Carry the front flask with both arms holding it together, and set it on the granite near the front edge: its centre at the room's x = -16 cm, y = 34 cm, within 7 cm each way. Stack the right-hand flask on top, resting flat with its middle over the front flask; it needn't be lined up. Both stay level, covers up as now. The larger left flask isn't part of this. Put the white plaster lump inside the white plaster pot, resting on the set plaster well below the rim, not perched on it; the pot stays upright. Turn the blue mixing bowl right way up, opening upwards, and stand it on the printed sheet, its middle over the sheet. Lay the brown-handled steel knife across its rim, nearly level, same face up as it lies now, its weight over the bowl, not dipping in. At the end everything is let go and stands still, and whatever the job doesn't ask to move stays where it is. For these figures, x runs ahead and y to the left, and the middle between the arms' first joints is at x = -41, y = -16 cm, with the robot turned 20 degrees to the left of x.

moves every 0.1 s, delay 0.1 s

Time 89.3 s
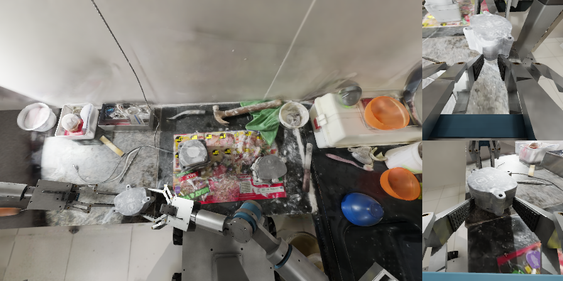C570 R441665250416550519522500598076e582618189 L416666251579561493492499400030e379603189

R513494500 L487493502
R513491499500500500496 L487489502
R508495500500500500488 L492493501
R502498501500500500491 L498498500
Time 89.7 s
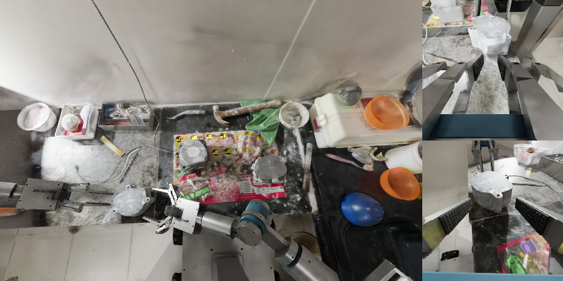C570 R445662249415550520522500597080e588620191 L411664252579561493492499400030e376599191

hold
hold
hold
R511491500 L499487500
R521481500 L498473500
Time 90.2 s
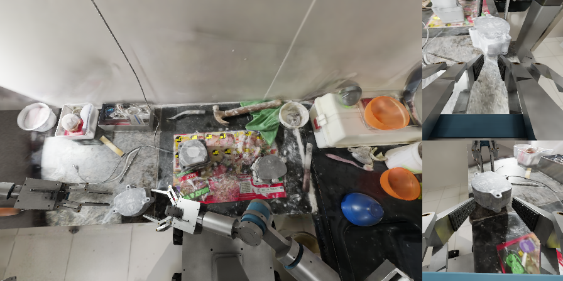C570 R445661249415550519522500598075e589620191 L411663252579561493492500400030e376598191

R533476502 L502463501
R540471503 L506458502
R549477506 L523469506
R554482508e545504507 L538481510
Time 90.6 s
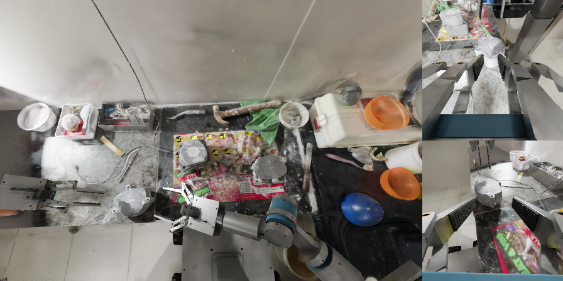C570 R461649250415549519522500598075e602623193 L413647253579561493492499400030e376598190

R560490510500500500491e550503505 L552491512501499500494
R566498513500500499491 L561498514501498500494
R567500514500500499489 L565501513500499499495
R567502513500500500495 L564501514
